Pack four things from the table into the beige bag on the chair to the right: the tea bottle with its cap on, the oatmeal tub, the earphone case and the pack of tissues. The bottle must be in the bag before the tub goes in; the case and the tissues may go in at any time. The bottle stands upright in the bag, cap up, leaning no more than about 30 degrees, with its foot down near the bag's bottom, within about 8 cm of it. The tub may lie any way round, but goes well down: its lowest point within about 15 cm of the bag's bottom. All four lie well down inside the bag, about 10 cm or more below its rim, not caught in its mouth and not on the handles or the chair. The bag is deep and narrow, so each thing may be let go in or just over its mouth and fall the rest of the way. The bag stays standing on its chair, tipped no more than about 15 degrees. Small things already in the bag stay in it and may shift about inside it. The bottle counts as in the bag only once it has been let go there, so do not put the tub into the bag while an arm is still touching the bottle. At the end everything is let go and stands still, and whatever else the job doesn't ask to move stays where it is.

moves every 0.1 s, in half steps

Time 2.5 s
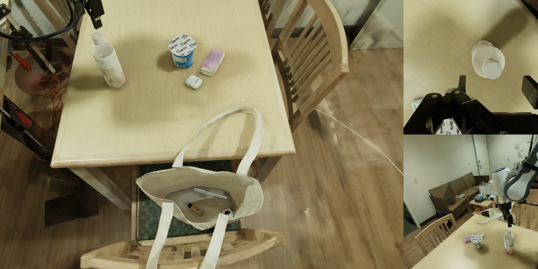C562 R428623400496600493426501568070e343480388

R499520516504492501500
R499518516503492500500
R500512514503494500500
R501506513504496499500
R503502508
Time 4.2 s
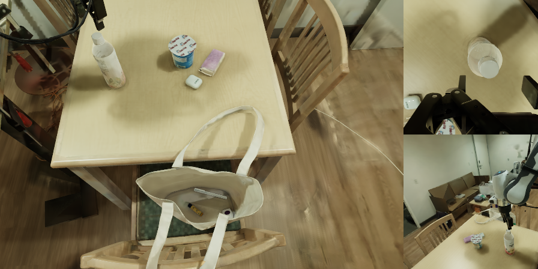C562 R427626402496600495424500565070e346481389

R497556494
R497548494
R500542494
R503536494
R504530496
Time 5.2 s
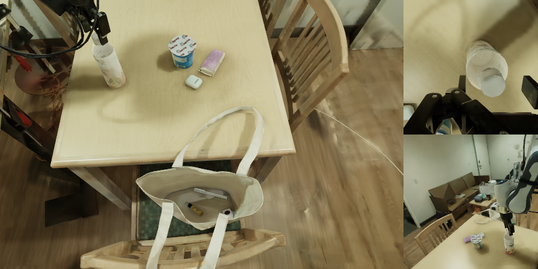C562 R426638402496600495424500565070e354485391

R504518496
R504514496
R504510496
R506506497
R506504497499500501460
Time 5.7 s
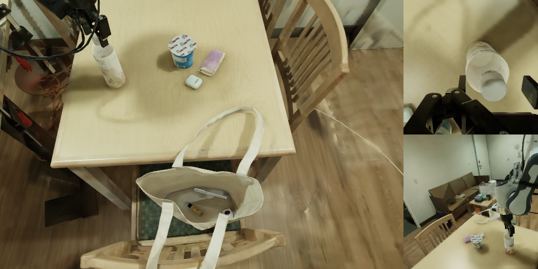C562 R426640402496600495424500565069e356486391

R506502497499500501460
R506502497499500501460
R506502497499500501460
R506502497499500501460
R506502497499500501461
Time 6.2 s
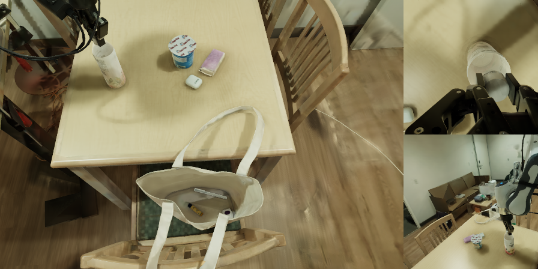C562 R426640401496600495424500565031e356486391

R504500499499498501469
R501500499499498501469
R499500499499498501469
R497500497
R496500499
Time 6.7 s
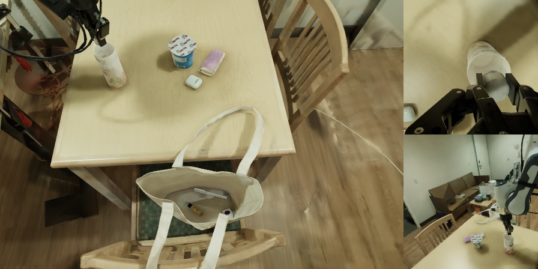C562 R427640401496600495424500565031e356486391

hold
hold
hold
hold
hold
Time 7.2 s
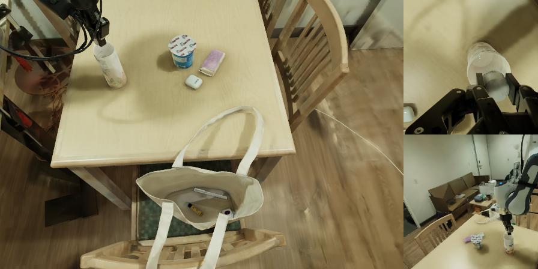C562 R427640401496600494423500564031e356486391

hold
R500466494500494500490
R503430492500488500490
R514410472500482500490
R527398456503478497490
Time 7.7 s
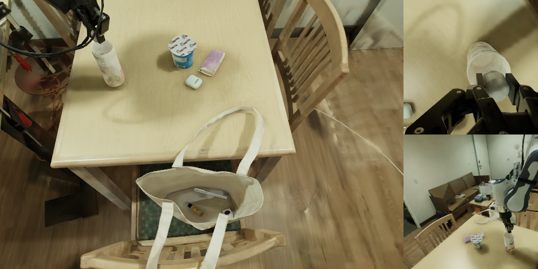C562 R428635400494600493419499559031e354485390

R535412434503478497490
R540432421503480497490
R543454415503482497490
R545468418501482496490
R548476421503482497490
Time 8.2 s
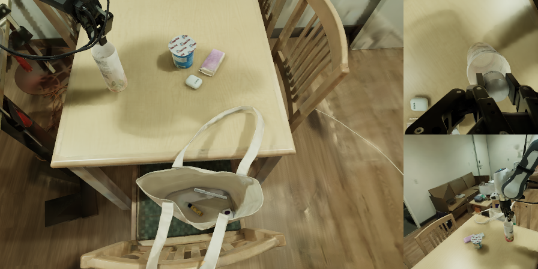C562 R435625385496600493413499549031e350482386

R550478422501482499490
R554482421501482499490
R557486421501482499490
R560488421501482499490
R560488421501482499490
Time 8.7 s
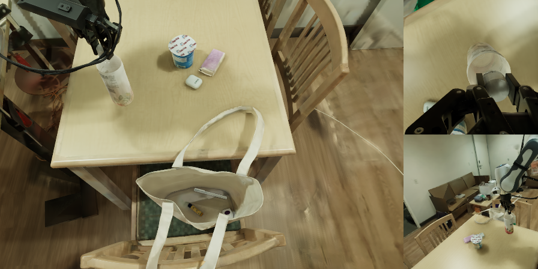C562 R443622370496600492408500539031e353484382

R561488422503482497490
R561488422504482499490
R560488424504484499490
R561488425504484499490
R562490427506484497490
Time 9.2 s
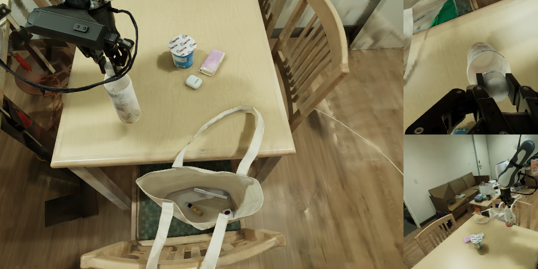C562 R451620354497599490404500528031e358487379

R564490428506484497490
R564490428507484499490
R564490428507484499490
R565492429507484499490
R567494428507484496490
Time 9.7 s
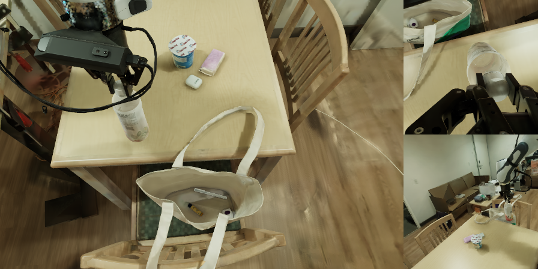C562 R458618340497599490402499518031e364490375

R567494428507484496490
R568496429507484496490
R568496429508484497490
R571496429508484497490
R572498431510484496490
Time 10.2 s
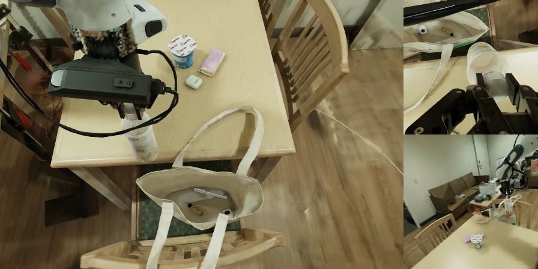C562 R467617322497599489400497506031e371497369

R574500429508484494490
R571502435508484494490
R567502445508486494490
R561502456508488494490
R550502476508492494490
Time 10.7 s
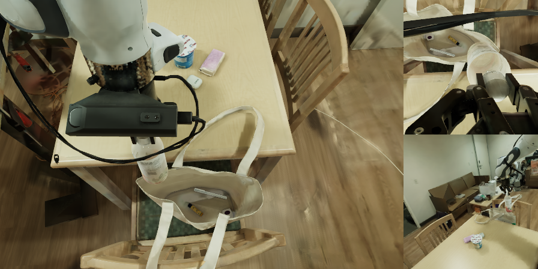C562 R475617309497599489400497497031e377504363

R545500483510494493490
R542500489510496493490
R540498489510496493490
R535498490510496493490
R534500492510496493490
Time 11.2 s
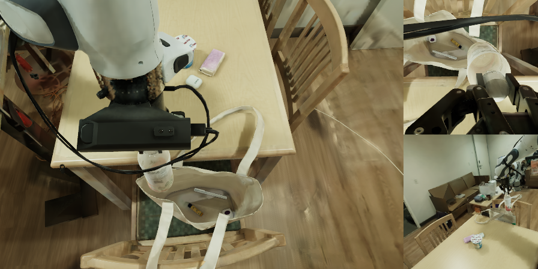C562 R478617304497599489400497494031e379508360

R533500493510496493490
R531500494510496493490
R533500496510496493490
R528498500510498493490
R525498506510500493490
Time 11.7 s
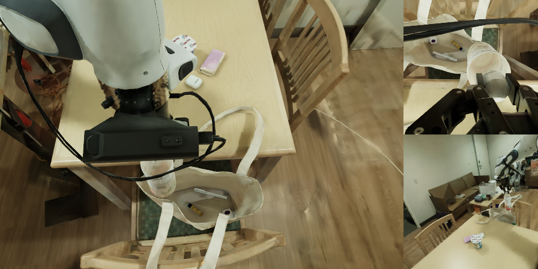C562 R480617301497599489400496491031e381511359

R524498510510500493490
R523498511510500493490
R521498513510500493490
R520498511510500493490
R516498507506500494490
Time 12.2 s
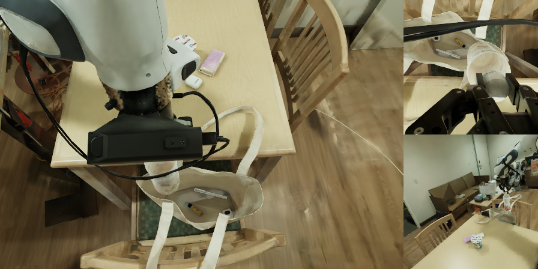C562 R482617302499600492400498491031e381512358

R510500504
R506500503
hold
hold
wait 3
R501528501
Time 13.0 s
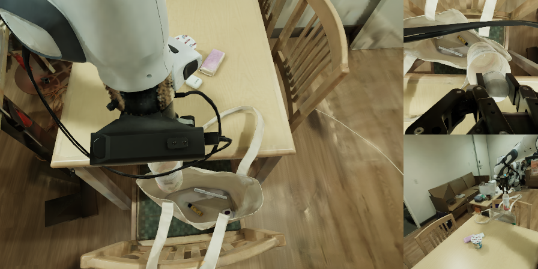C562 R483617303500600493400499491031e382512358

R503554506500502500490
R506580506
R507596504
R507602501
R507600499
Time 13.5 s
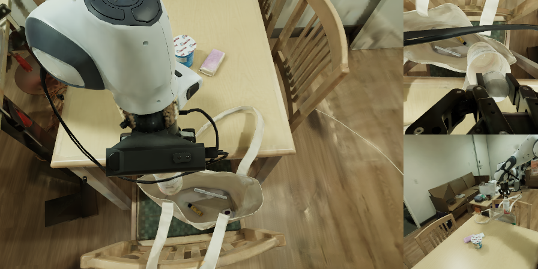C562 R482632304499600494400498490031e385518356

R507596499
R508592497499504496490
R510590496499504496490
R510590496499504496490
R511592497
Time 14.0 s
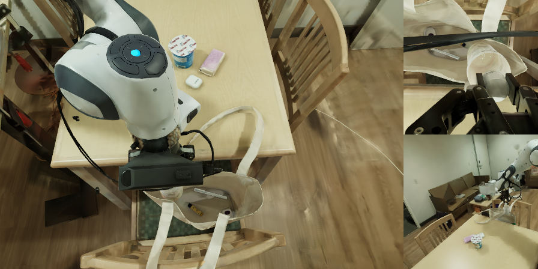C562 R482649304499600494401498490031e389527354

R511594497500504497490
R511594497
R511594497503506497490
R514596497503506497490
R514596497
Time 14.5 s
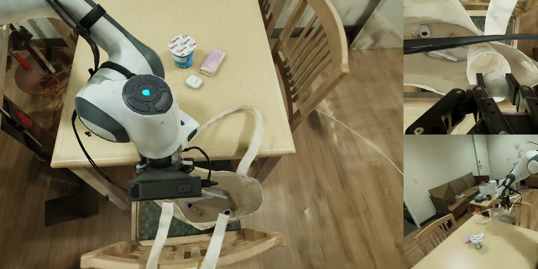C562 R481665305498600496400497491031e391538352

R516596496
R514598497500504497490
R516598499
R517598497501504499490
R517592494
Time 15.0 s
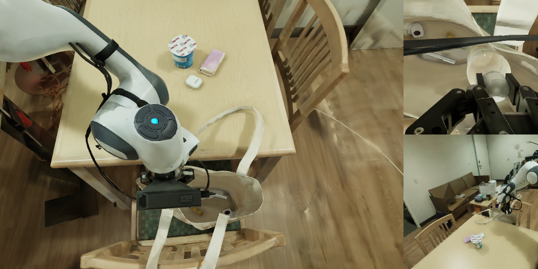C562 R481684305497600498400496491031e393554350

R517582494
R513570496501504499490
R513544499
R511534497
R510526499
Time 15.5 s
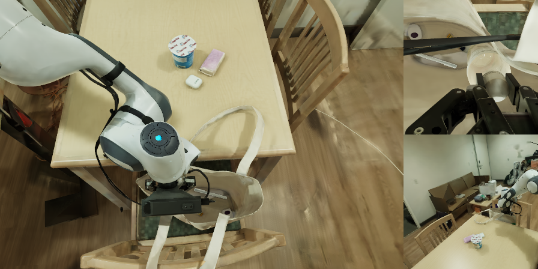C562 R482696304498600499400498492031e392567349

R507524501
R504524501
R503524503
R503524503
R503522503501502501490
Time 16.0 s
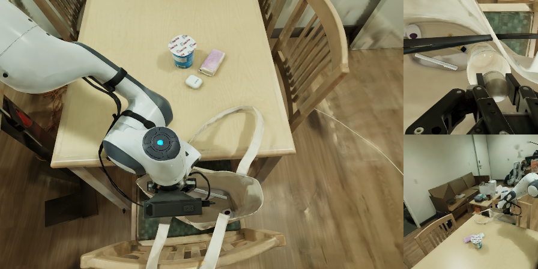C562 R482700304498600499400498492031e392572349

R503522503
R501514501501502501523
R503508500500502503523
R501504501500502503524
R503500503499500501516
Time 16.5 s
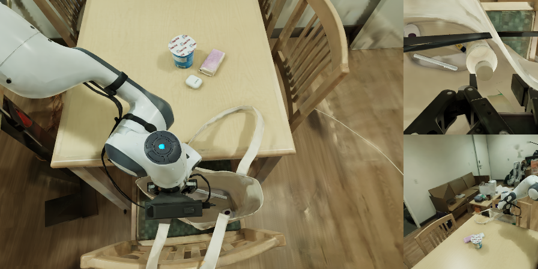C562 R482702304498600500400498492047e391577349

R501502501499500501508
hold
hold
hold
hold
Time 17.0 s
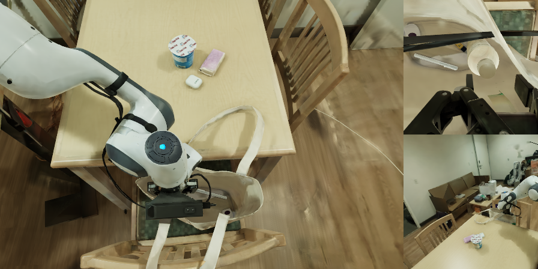C562 R482702304498600500400498492055e390577349

hold
hold
hold
hold
hold
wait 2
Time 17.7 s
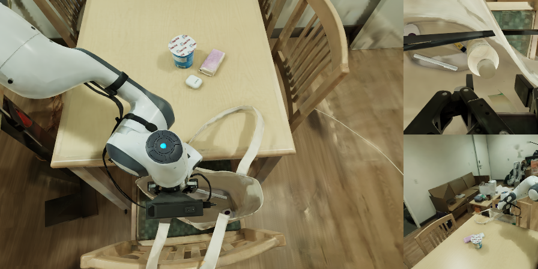C562 R482702304497600499400497492055e391577349

hold
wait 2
R499466501
R499432501
R497388500
R494352503
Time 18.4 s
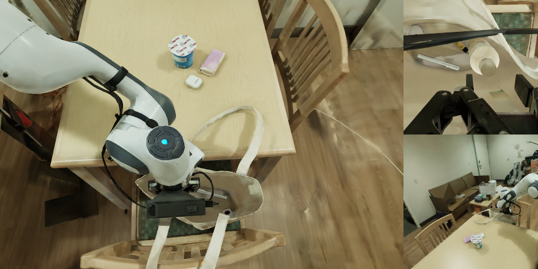C562 R484695303498600499400498492055e391571349

R487330507
R479324513
R469326523
R460332534
R456368561497496503534
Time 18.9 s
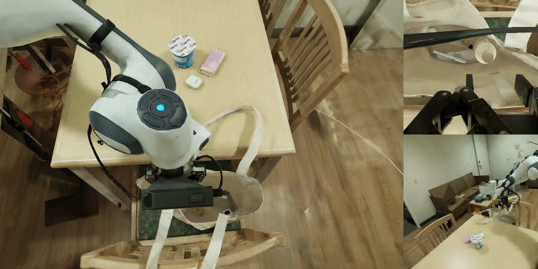C562 R488668302500600498400499492055e392548349

R452402585492492500534
R452434596489490497531
R455462605486488494522
R453476603483486491513
R453482592482488490505
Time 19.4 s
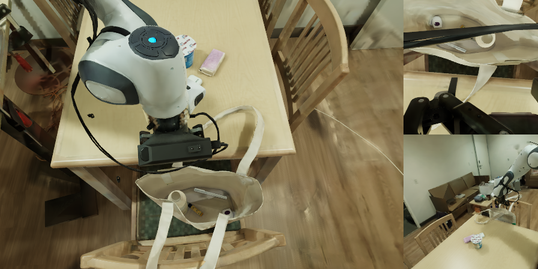C562 R486657319502600490401500485088e391528359

R453482592482488490500
R456480592482488490500
R459478586482488490500
R462478589480486489500
R463478590482486487500
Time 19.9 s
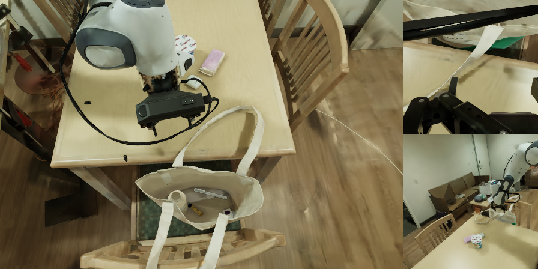C562 R484657336508597479403503476088e390521372

R463478588483488489500
R463478588483488489500
R465478589483488489500
R466478585484488487500
R469480588484488487500
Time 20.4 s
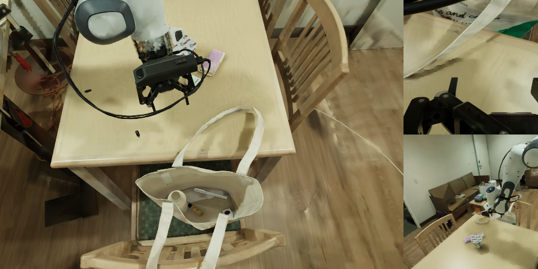C562 R482657352515594469405504468088e390518387

R469480588484486487500
R470480583487488487500
R470482586487486487500
R473486586486486489500
R474488582486488489500
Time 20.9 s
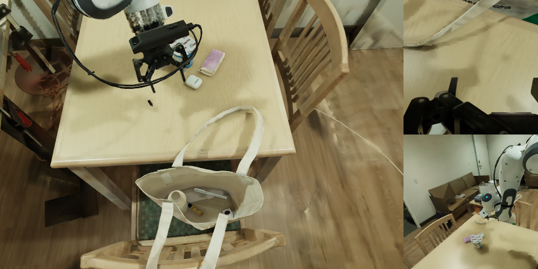C562 R479655371524588459409506458088e385517407

R477494585486488489500
R480498585486486489500
R480500579487486487500
R483500579486486489500
R483500579486486489500
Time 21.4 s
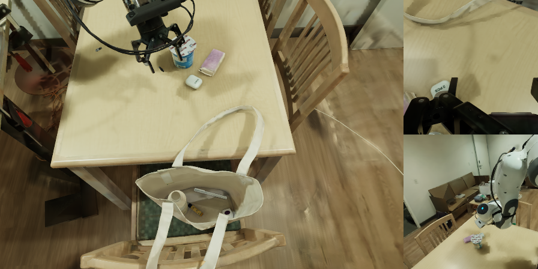C562 R477655389533581452413506450088e377520425

R483500576486486489500
R483498576486486489500
R484498578484486490500
R484496572483488491500
R487496575482490490500
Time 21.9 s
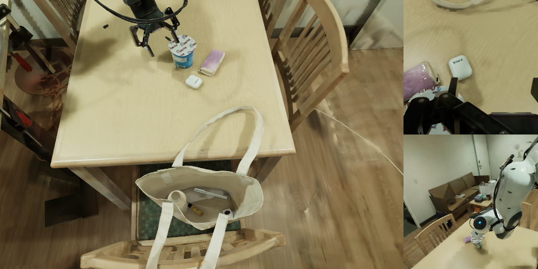C562 R475655407543574448419506441088e368526439

R491494576482488490500
R494496574482488490500
R496496575482488490500
R497498576480488489500
R498498575482490490500
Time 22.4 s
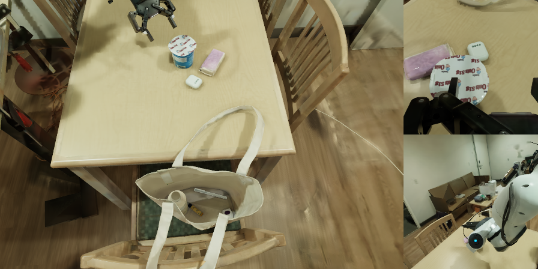C562 R473655424551565444425503434088e359531448

R497504576482490490500
R498510575483490491500
R498516569486490491500
R499518547489494494500
R499526533493496496500
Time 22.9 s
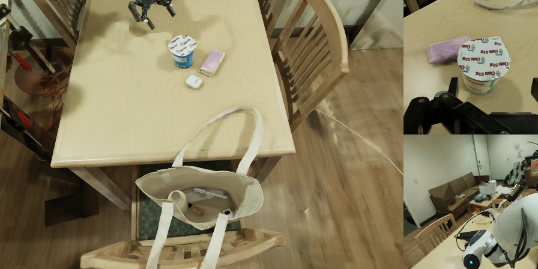C562 R472656439559556442430501429088e353538454

R500530523
R500532517
R500530514
R499528513499502501500
R497526508
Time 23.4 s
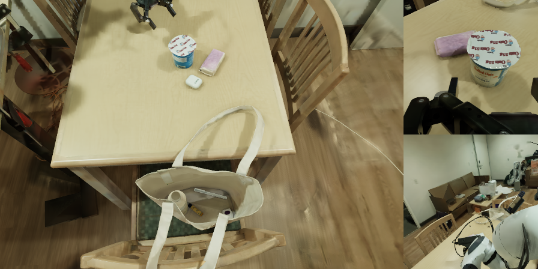C562 R472660444561554442431500427088e352543456

R497524506
R497524506
R496524504
R496522501
R497520497503504503500
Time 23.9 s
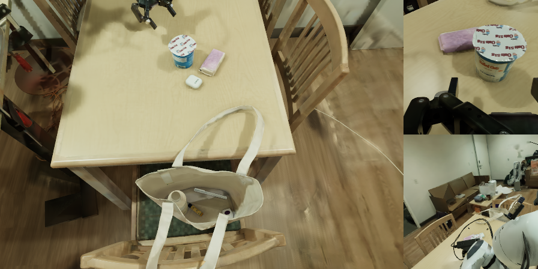C562 R472662447562553442432500427088e352546456

R497516492504504504500
R496514490504506504500
R497512489504506504500
R496512490504506504500
R496510490503504506500
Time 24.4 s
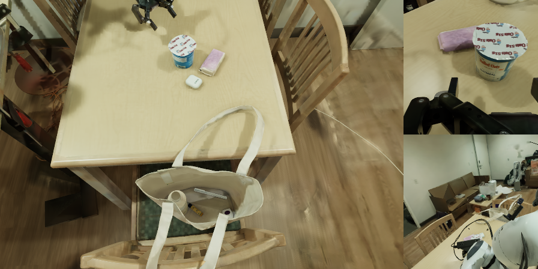C562 R472663446562553442432500427088e353547456

R496508493501504504500
R494502497
R496500501
R494498503
R496496501
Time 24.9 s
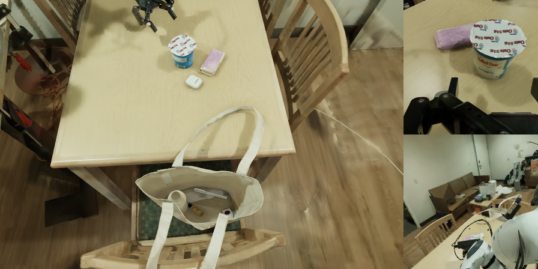C562 R472664445560554441430500429088e354547456

R497496500
R497496500
R497496500
R497496500
R497496500
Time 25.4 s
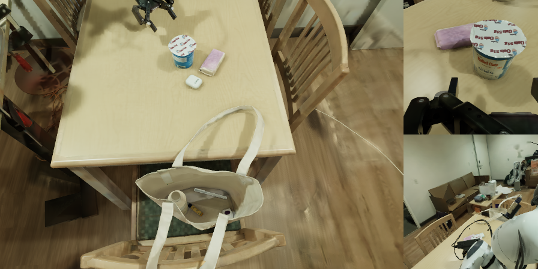C562 R472664446560554441430499428088e354547456

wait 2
R497500497
R497500497
R497500497
R513516482500506500500
R528532466500510500500
R542550449503514500500
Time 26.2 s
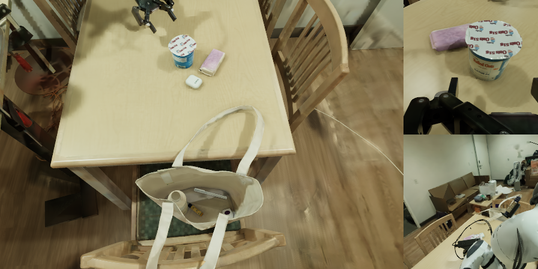C562 R472665443558555439428499431088e356547455

R558564442501516499500
R554556458501510499500
R555562459500508497500
R554566460499508496500
R552568459497510497500
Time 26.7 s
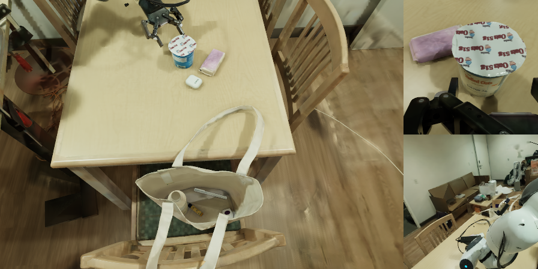C562 R479672432551556435421499438088e364553450

R554570458497510497500
R551564466497508497500
R547554473499504496500
R537540483
R530530490497500497500
